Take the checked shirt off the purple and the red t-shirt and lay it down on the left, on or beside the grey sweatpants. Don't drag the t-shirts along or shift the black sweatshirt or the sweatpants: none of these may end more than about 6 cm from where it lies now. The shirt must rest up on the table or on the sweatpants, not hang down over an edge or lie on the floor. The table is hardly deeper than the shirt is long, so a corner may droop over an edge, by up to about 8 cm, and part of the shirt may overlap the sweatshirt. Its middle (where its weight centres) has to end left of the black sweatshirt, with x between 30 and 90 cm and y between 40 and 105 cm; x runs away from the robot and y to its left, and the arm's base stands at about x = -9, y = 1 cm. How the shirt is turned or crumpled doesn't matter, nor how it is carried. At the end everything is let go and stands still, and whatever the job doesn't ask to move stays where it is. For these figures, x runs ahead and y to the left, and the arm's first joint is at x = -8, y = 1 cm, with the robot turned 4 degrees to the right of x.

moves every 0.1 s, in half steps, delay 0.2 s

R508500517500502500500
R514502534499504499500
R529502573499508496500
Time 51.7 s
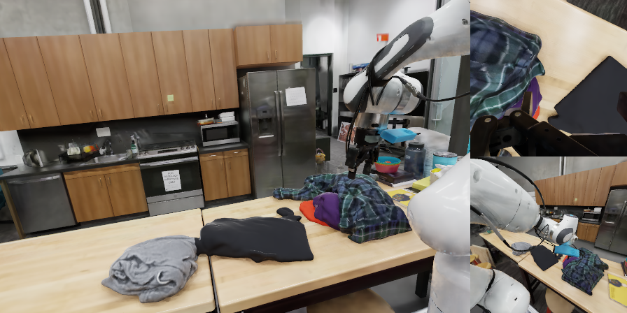C515 R596577432486599502417489445089e608470320

R542502607497512494500
R555504642499516493500
R561510666497518491500
R565514682496520490500
R567516689494518489500
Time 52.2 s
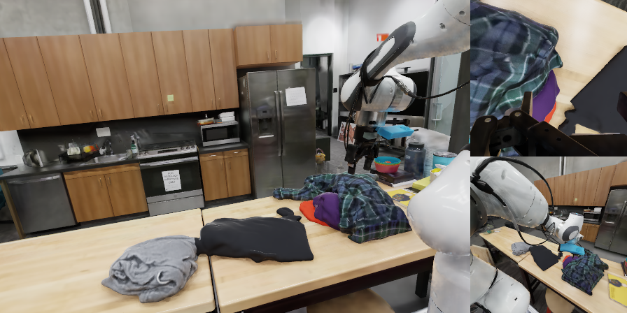C515 R602576444488599503414491451089e605469330

R568516690494518489500
R568514688492516489500
R568512682492516489500
R571508682492516489500
R568508671493514490500
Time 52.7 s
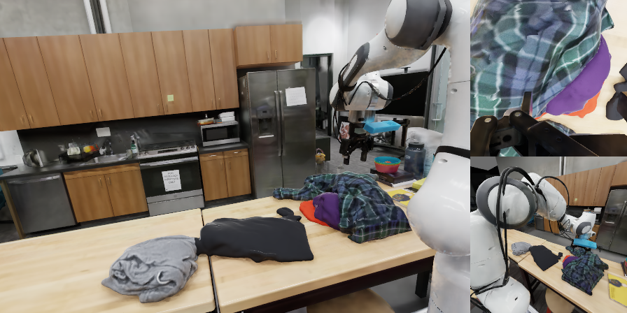C515 R614578474494600503407496463089e597473361

R564508658493514493500
R549506628494512494500
R538504602494510494500
R522500568496508496500
R509496544497506500500
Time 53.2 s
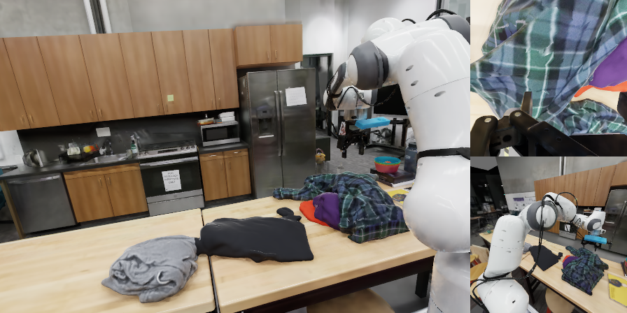C515 R625580500500600500404500471089e593487385

R502492525
R501490516
R501490510
R500490508
R498494507
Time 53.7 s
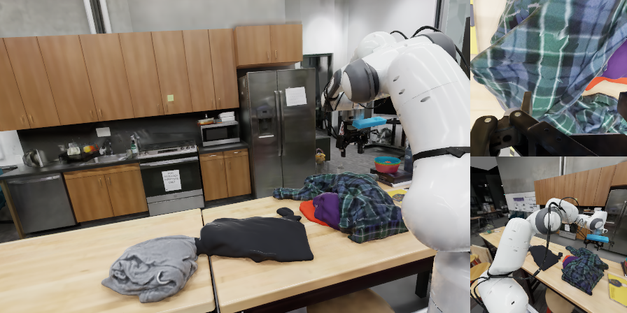C515 R627581506502600499404501473089e593493392

R499498504
R497502503
hold
hold
hold
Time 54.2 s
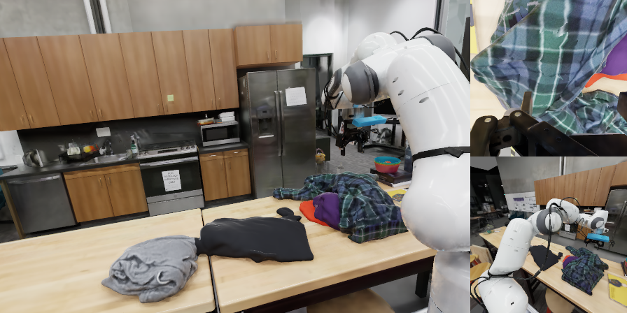C515 R627580507501600499403500474089e594494393

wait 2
R510514502500500500492
R520530506500500500492
R535562513500500500476
R549592522501498499483
R546612525503496497484
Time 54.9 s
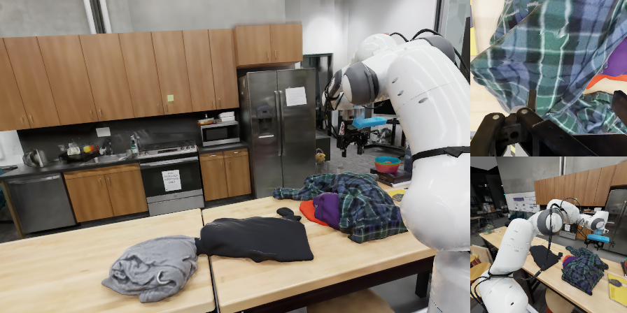C515 R628582506500600498403500475079e595495394

R536622523503496497494
R520604520504494496500
R508582517506494497500
R504562516506494497500
R503552511506494500500
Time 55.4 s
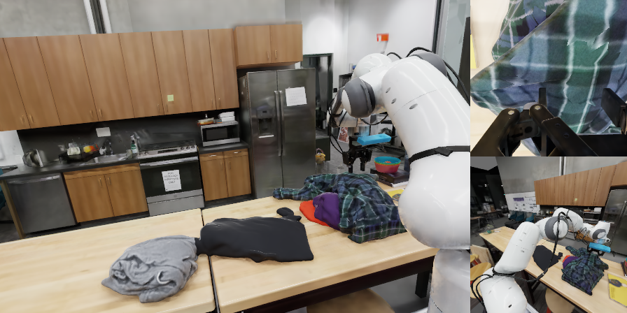C515 R634602508500600496403499477062e597503400

R500546508506494500500
R500546506504494499500
R499548504504494499500
R496550504503494500500
R494542503503494500500
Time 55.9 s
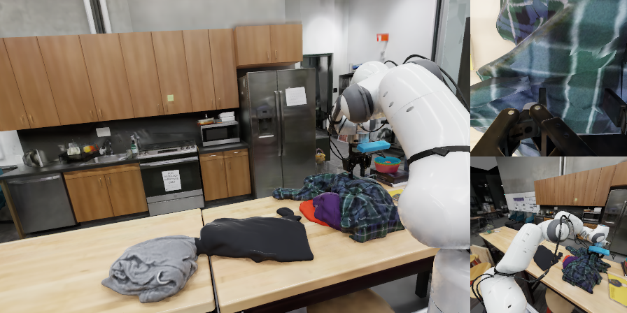C515 R635608509501600498403500477062e597506402

R496534501503494500500
R496526501503494500460
R496524501503494500460
R496524501503494500460
R496528499503492500460
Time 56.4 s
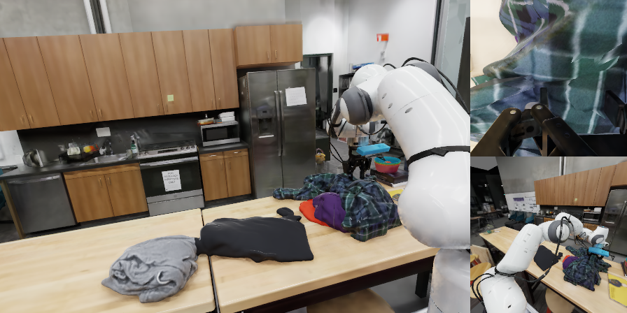C515 R635611509501600498403500477056e597508403

R499530496501494499460
R502532493501494499461
R502532493501494499464
R503530494501494499465
R504530493501494499466
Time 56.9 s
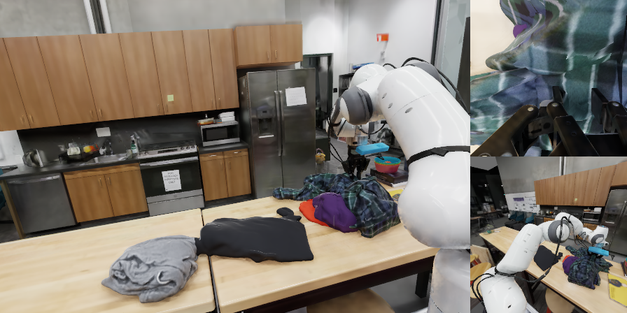C515 R634610510500600498403500477034e597508403

R504528493501494499466
R504528493
R504528493
R504526493
R504526493
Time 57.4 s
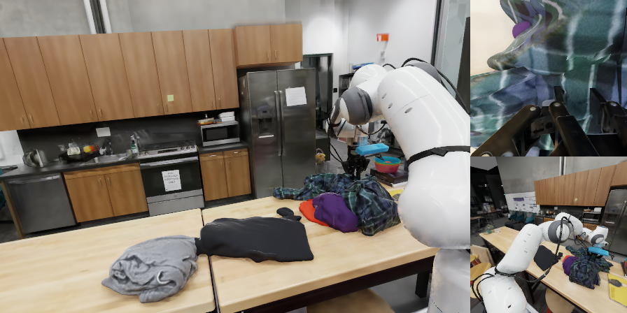C515 R634611510500600498403500476031e597508403

R503526494501494499470
R502524493501496499472
R502522493501496499473
R502520493501496499473
R502520493
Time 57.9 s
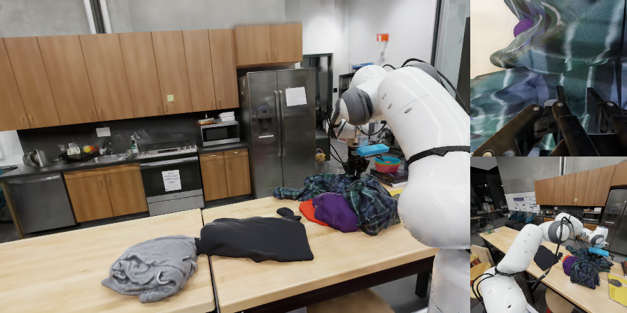C515 R634612510501600499403500476027e597508403

R500518494
R500518494
R500518494
R500500494
R500482494
R500446494
R500410494
R500360492
R500322492
R500296489
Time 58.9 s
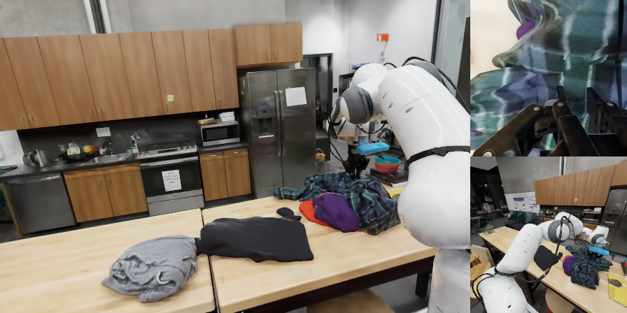C515 R634606511500600499403500476027e597505402

R502288487501498496490
R500288486
R499294484
R490298481503502494490
R483302480506502494490
